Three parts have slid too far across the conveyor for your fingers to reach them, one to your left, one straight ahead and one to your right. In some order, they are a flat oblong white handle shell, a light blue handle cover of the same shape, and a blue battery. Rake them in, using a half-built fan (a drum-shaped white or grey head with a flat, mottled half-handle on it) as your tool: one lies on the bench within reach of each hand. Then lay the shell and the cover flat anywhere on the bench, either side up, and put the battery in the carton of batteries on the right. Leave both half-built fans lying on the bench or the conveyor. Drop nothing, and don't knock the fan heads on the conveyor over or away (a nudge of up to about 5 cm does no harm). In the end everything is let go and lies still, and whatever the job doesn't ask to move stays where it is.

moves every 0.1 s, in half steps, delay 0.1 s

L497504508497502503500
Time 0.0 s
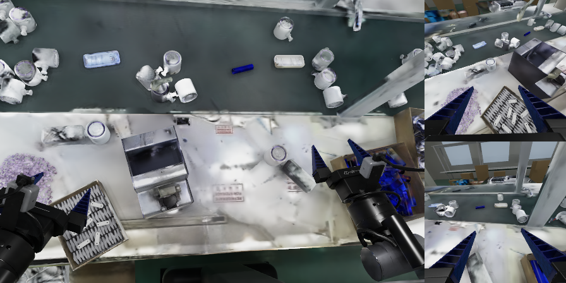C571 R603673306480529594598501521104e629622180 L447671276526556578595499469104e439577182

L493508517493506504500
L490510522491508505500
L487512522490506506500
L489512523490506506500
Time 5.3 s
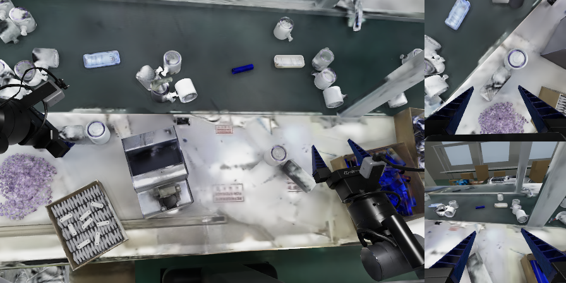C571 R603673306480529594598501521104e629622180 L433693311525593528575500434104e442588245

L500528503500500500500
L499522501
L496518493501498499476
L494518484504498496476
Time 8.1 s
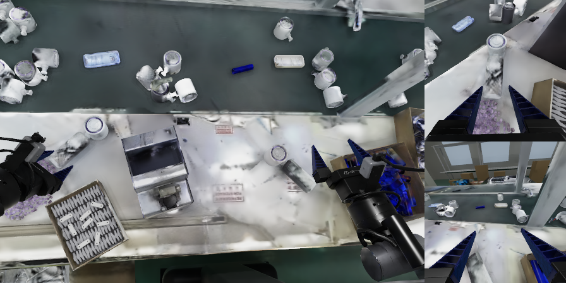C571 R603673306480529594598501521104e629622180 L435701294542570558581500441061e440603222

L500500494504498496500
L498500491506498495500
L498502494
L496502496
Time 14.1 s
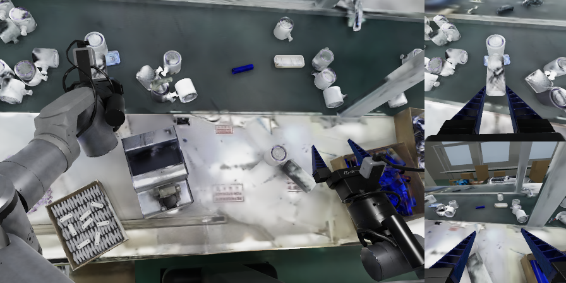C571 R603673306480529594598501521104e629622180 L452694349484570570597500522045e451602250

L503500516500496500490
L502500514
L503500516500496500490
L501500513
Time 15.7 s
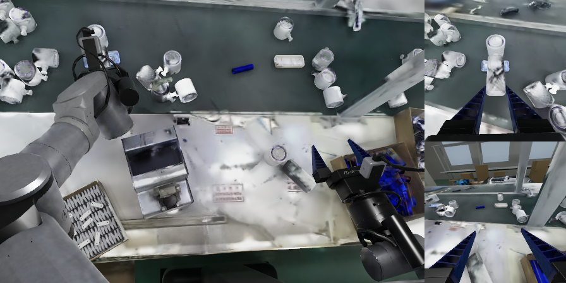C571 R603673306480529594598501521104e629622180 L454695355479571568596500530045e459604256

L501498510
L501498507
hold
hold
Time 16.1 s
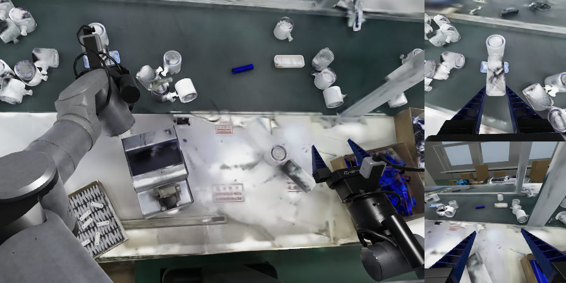C571 R603673306480529594598501521104e629622180 L454695357479570568595500530045e460605257

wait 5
L498504504500498500490
L497510508
L495516510
L490522509
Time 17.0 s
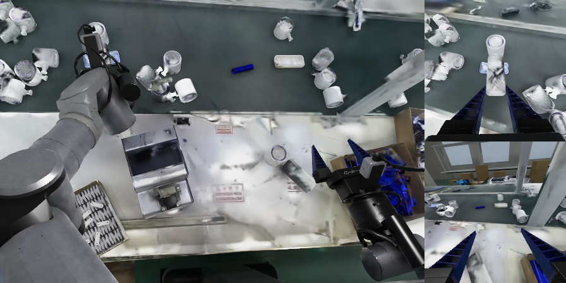C571 R603673306480529594598501521104e629622180 L454696358479570568595499530045e463606259

L488522508
L490522504
L493526501
L496520498
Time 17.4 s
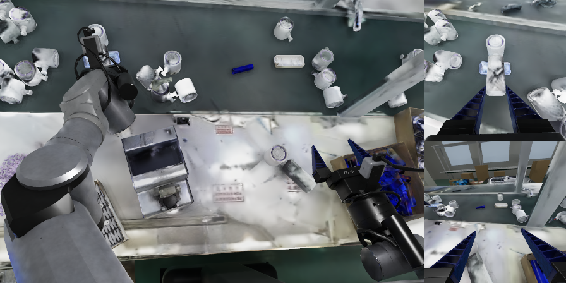C571 R603673306480529594598501521104e629622180 L453701359479570568595499530045e468608261

L492508491
L490504482499502501490
L492506473499506501490
L492502470500508500490
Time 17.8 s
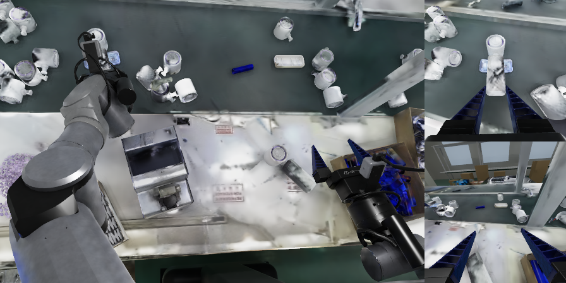C571 R603673306480529594598501521104e629622180 L451703357480570568596501528045e467609259

L492502470500506497490
L494502478500504500490
L496502480500506500490
L493500477499508499490
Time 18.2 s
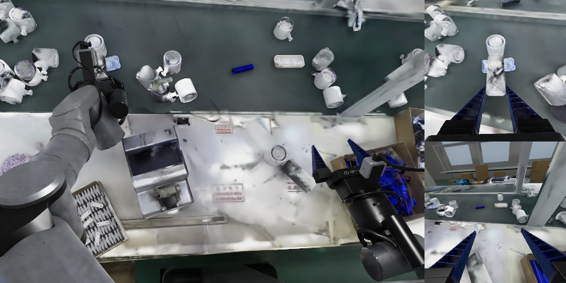C571 R603673306480529594598501521104e629622180 L451703352483570569597500524045e460609254

L487500474500508500490
L493502477500508500490
L496502477
L493500483500504500490
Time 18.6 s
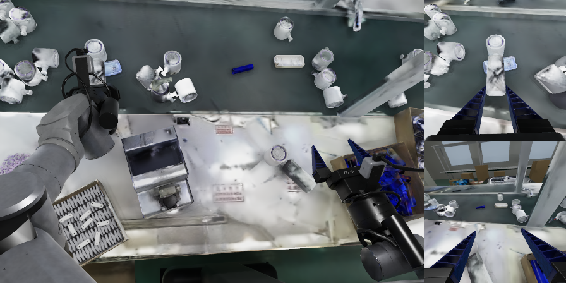C571 R603673306480529594598501521104e629622180 L449703347487570570598500519045e456608250

L494502484500504500490
L492500485500504500490
L495500486500504500490
L494500487500504500490
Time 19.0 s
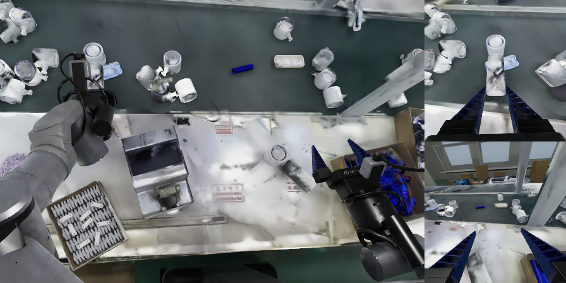C571 R603673306480529594598501521104e629622180 L448703344489570570599500516045e453607247

L495500488500504500490
L495500488
L496500490500504500490
L496500490
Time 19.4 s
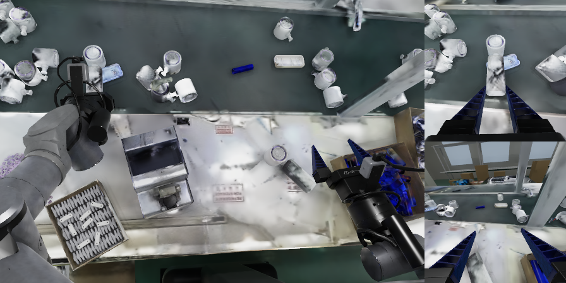C571 R603673306480529594598501521104e629622180 L447703343491570571599500513045e452606246

L494500490
L498500491500502500490
L495498494
L495500494500502500490
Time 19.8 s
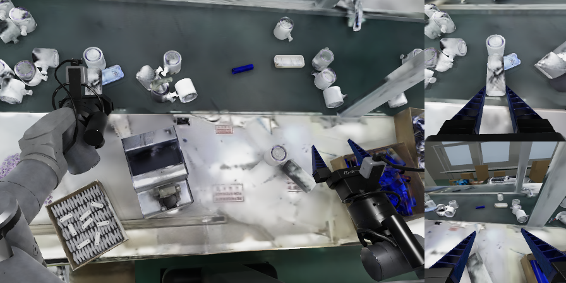C571 R603673306480529594598501521104e629622180 L446703341492570571599500511045e450606244

L496500493
L495500491500502500490
L495500491
L495500491500504500490
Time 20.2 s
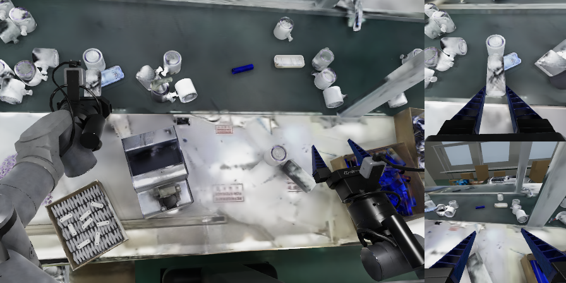C571 R603673306480529594598501521104e629622180 L446703340493570571599500510045e450606243

L498500491
L495502491
L496500493
L497498497
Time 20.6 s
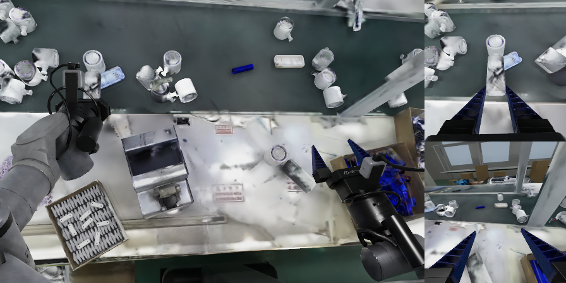C571 R603673306480529594598501521104e629622180 L446703338494570571600500508045e449605242

hold
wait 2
L496500493500502500490
L491500487
L487500479499502501490
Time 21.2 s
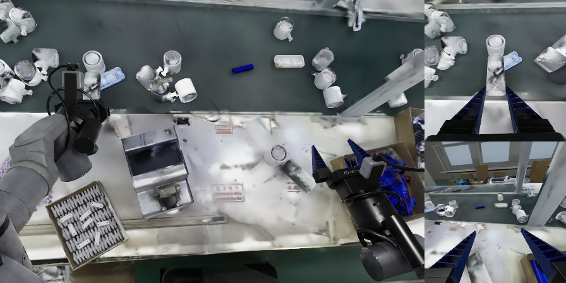C571 R603673306480529594598501521104e629622180 L445703337495570571600500508045e448605241

L487500477500504500490
L487500474
L490502482
L494500481500504500490
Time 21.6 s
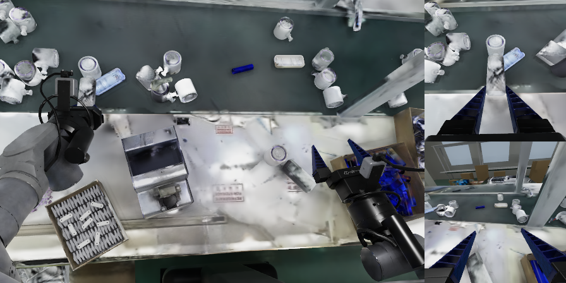C571 R603673306480529594598501521104e629622180 L442703333496570571600500506045e446604237

L496498477
L491502468499504501490
L497500481
L500500482
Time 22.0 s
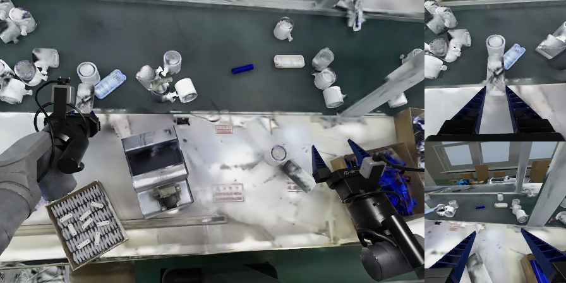C571 R603673306480529594598501521104e629622180 L441703328498571571600500503045e444604233

L507498478501504499490
L508502469
L504500478500502500490
L507500478500504500490
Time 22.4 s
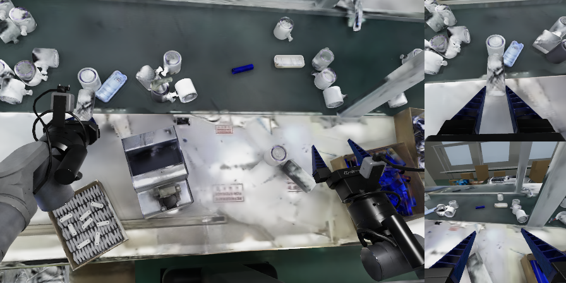C571 R603673306480529594598501521104e629622180 L443703323500570571600500501045e442604228

L507498475
L509502471500504500490
L509500476
L506500476500504500490
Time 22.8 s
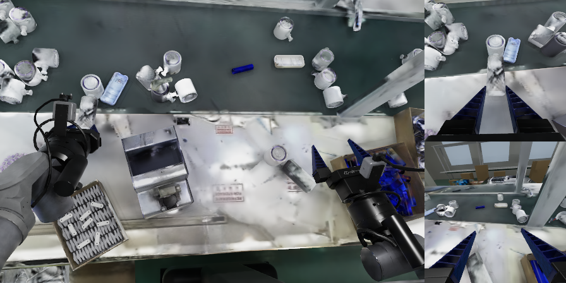C571 R603673306480529594598501521104e629622180 L444703318501570571600500498045e441603224

L507498475
L507500472499504499490
L507500483
L502484490500500500490
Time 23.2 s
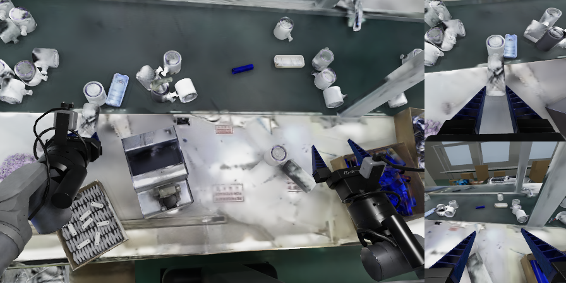C571 R603673306480529594598501521104e629622180 L446703313503571571600499496045e440602219

L503468492501496501490
L490460482503490500490
L479458473504484499490
L472476471503486500490
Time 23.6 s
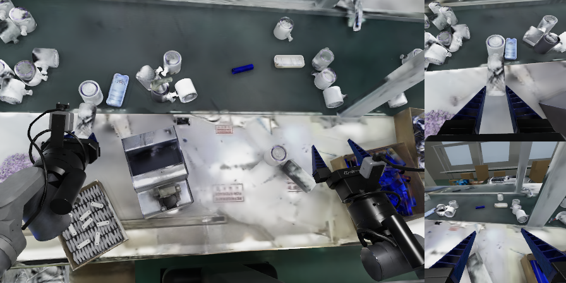C571 R603673306480529594598501521104e629622180 L443696310498569572600500503045e438599214

L480494478501492499490
L481500479500494500490
L483500478500494500490
L483500478501494499490
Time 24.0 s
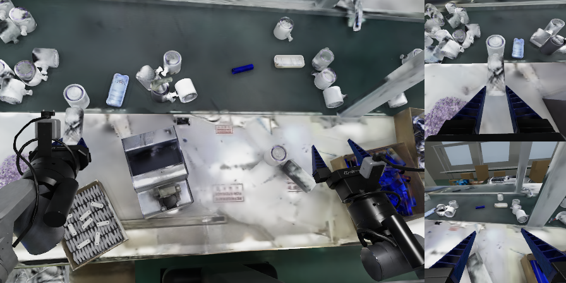C571 R603673306480529594598501521104e629622180 L439695306494569572600500507045e438598209

L481502479501492499490
L481502479501492499490
L488500487
L490502485500494500490
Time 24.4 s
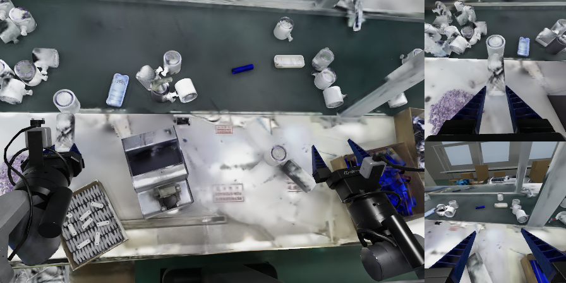C571 R603673306480529594598501521104e629622180 L435695301491568573599500512045e439599204

L487504482500492500490
L484506479500490500490
L484504482501492499490
L487504482501492499490
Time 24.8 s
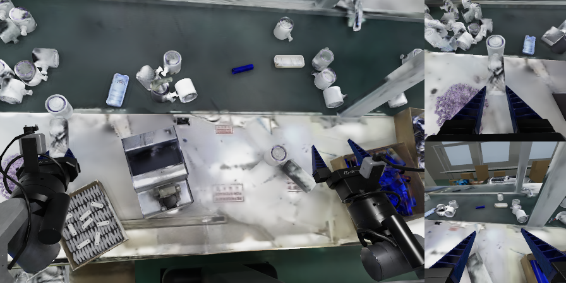C571 R603673306480529594598501521104e629622180 L432695298487568572598500518045e440600201

L485504484500492500490
L487504485500492500490
L489502488503494500490
L495502491
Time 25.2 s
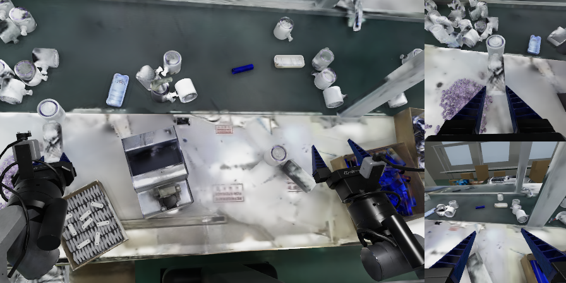C571 R603673306480529594598501521104e629622180 L429696295483567572597500523045e441601198

L495504491500496500490
L493506493500494500490
L494508490
L492506491500496500490
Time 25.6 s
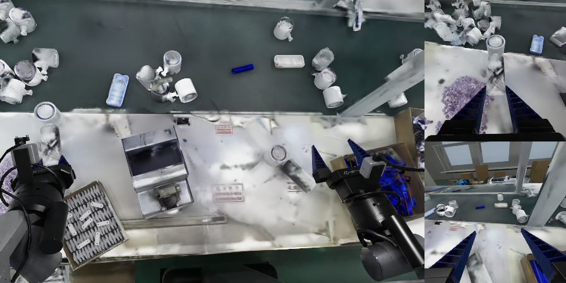C571 R603673306480529594598501521104e629622180 L429697294481567572597500525045e442603196

L492506494
L495506494500496500490
L495504494
L495504494500496500490
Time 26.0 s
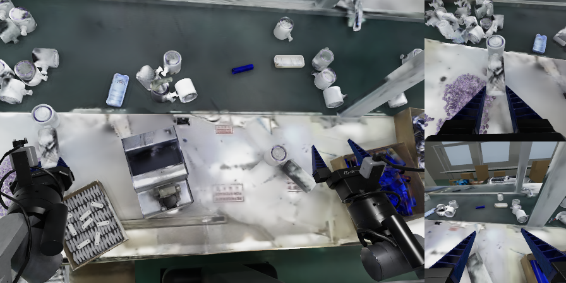C571 R603673306480529594598501521104e629622180 L428698293480567571596500527045e443604195

L495506494
L495506494500496500490
L493504493
L495504494500496500490
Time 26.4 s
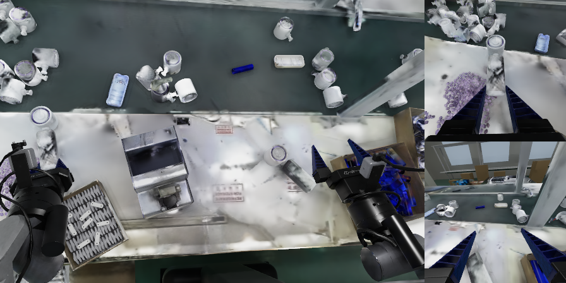C571 R603673306480529594598501521104e629622180 L427699292478567571596500529045e444605194

L496506496
L497508497
L499508499
L500506500
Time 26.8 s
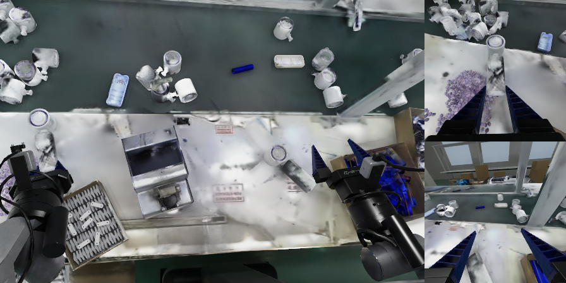C571 R603673306480529594598501521104e629622180 L426700291477567571595501531045e445606194

L500504500
L499502501501500499520
L500502500501500499520
L500500500500500500517
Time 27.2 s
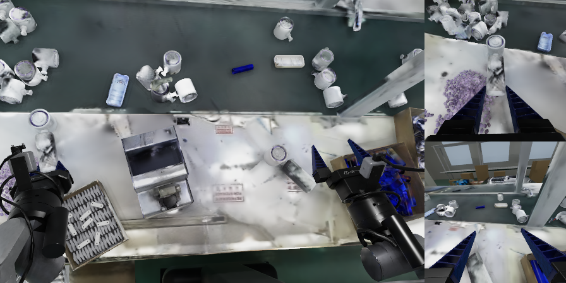C571 R603673306480529594598501521104e629622180 L426700291478566571595500530062e445606194

hold
hold
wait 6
L500484500
L500468500
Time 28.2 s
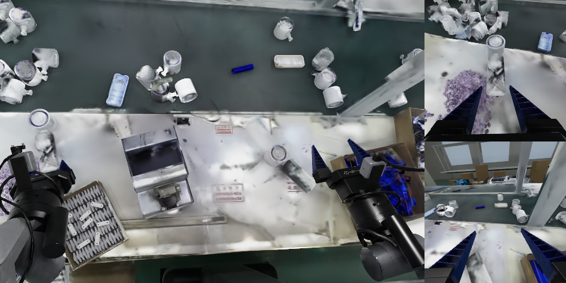C571 R603673306480529594598501521104e629622180 L426699291478567571595500530064e444604194

L505440512500502500514
L514420522500504500514
L531420550500512500508
L544434568497516500500
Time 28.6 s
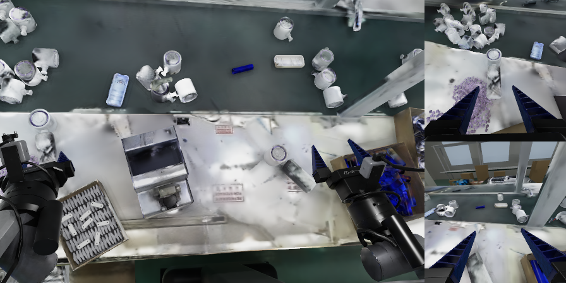C571 R603673306480529594598501521104e629622180 L429686296480567571596500527078e439595197

L535460557499514501500
L523486535500510500500
L516502521
L513496526500506500500
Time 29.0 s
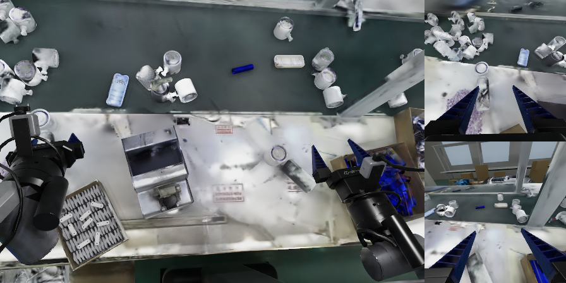C571 R603673306480529594598501521104e629622180 L435681305486568572598500520078e435589205

L513496526499506501500
L510496526499506501500
L513496526
L507498517501504501500
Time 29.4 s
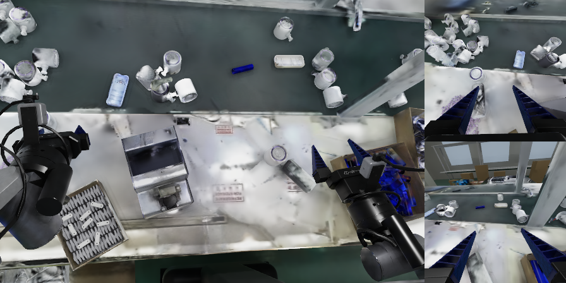C571 R603673306480529594598501521104e629622180 L438680309488569572599500516078e434589209

L507502517
L510510520500504500500
L514510525499506499500
L513510523
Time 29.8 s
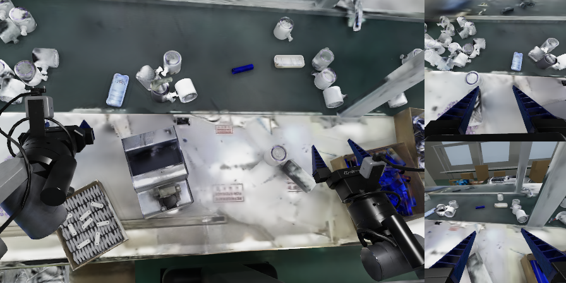C571 R603673306480529594598501521104e629622180 L440681314491569572599500512078e435591213

L511508525500504500500
L514508525500506500500
L514508525
L513508523500504500500
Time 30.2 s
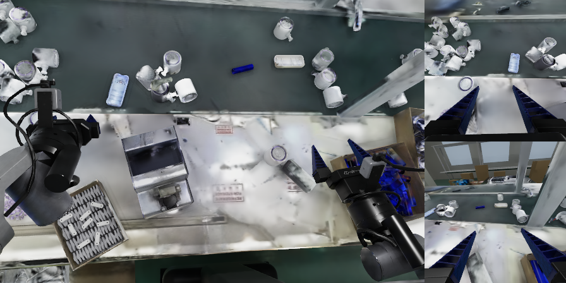C571 R603673306480529594598501521104e629622180 L443683319493569572600500509078e435593218

L511510522499504501500
L510510523499504501500
L514512525500506500500
L513512523
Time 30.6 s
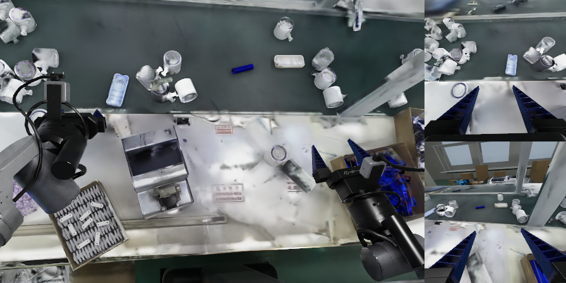C571 R603673306480529594598501521104e629622180 L446685323496570572600501505078e437595222

L513512523500504500500
L513512523499506499500
L511510525
L513510523499504501500
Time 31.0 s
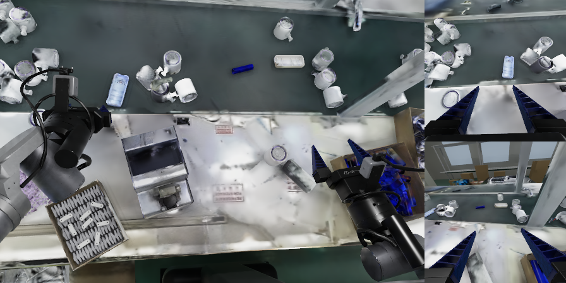C571 R603673306480529594598501521104e629622180 L448687328498570571600500502078e438597227

L514512522499506501500
L511514525
L511514522500504500500
L514514522500506500500
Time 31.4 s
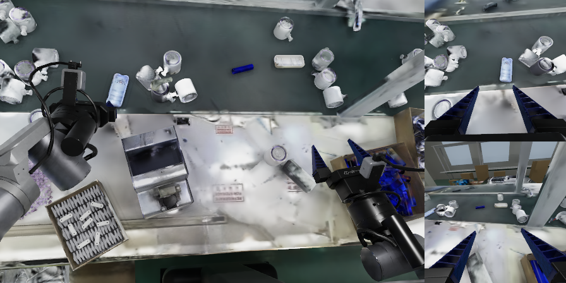C571 R603673306480529594598501521104e629622180 L452690332501571571600500498078e440598232

L510514523500506500500
L513514523
L510514523500504500500
L514514522500506500500
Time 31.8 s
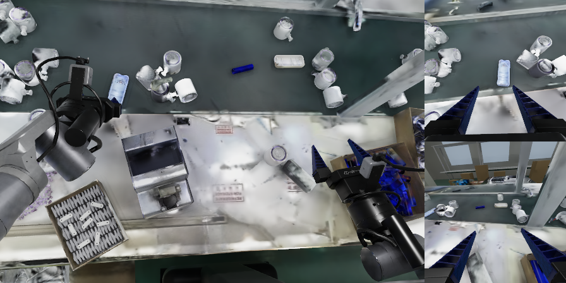C571 R603673306480529594598501521104e629622180 L454693337504571571600500495078e443600237

L510512523
L511512522499504501500
L510512520500506500500
L509510519
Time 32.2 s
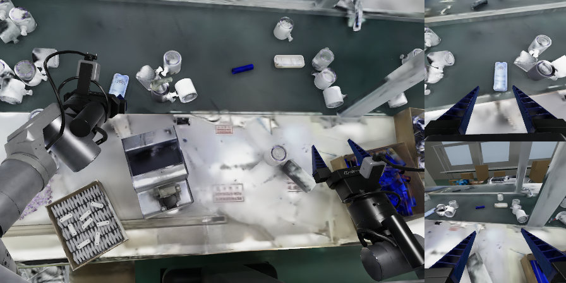C571 R603673306480529594598501521104e629622180 L457696341506571570600500491078e446601243

L509512516499504501500
L509508516
L506506516
L508508512500502500500
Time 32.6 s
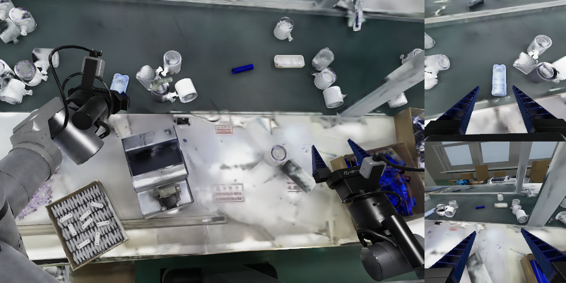C571 R603673306480529594598501521104e629622180 L458698344507571570599500490078e449601248

L508508512
L502506511500504500500
L505504509
L501504510
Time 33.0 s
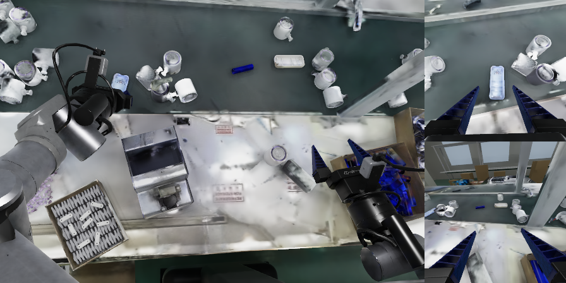C571 R603673306480529594598501521104e629622180 L459699346509572569599499488078e451600250

L505504506
L505502506
L504502507500502500500
L504504507
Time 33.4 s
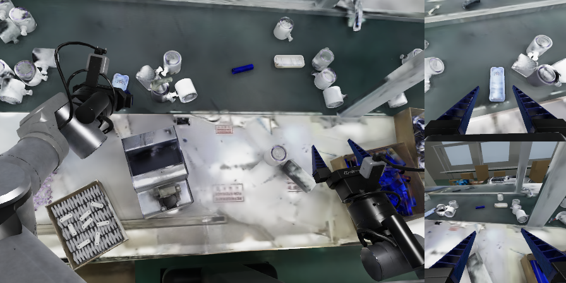C571 R603673306480529594598501521104e629622180 L460700347509572569599499487078e452600252

L501504507
L504504507500502503500
L505502509
L504502507
